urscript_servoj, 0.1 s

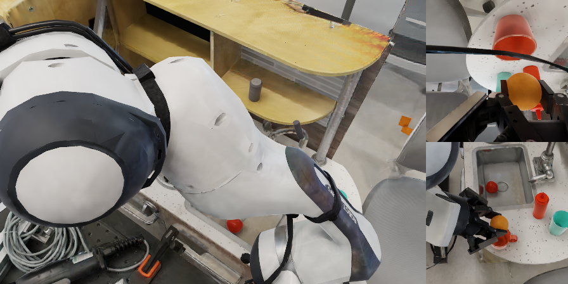R joints -18 55 -25 -105 112 132 -139, 546 -364 98, 66 13 -74, -19 98 1, 39. Camera 189 -356 896, 46 35 -82, 61 -79 0
servoj([-0.3127, 0.9635, -0.4303, -1.8373, 1.9473, 2.3096, -2.4217])
rq_move(142)

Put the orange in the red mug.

servoj([-0.3278, 1.0168, -0.4180, -1.7949, 1.9663, 2.3112, -2.4374])
rq_move(255)
